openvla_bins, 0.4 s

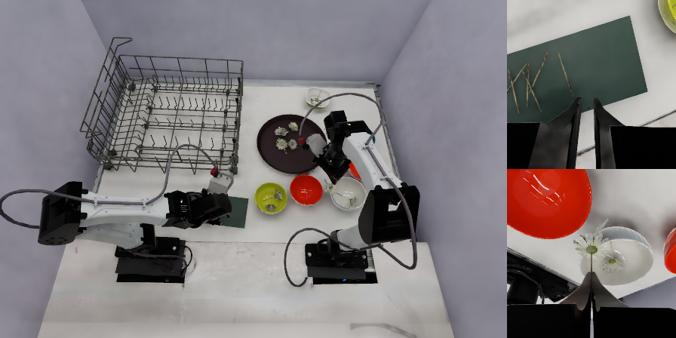R 259 36 945, -5 44 90, 70 -63 34, 1. L -113 136 952, 29 -13 95, 91 35 -23, 13. Camera 976, 2 -47 -88

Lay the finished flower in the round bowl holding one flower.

128 122 115 127 128 128 0 128 128 128 128 128 128 37
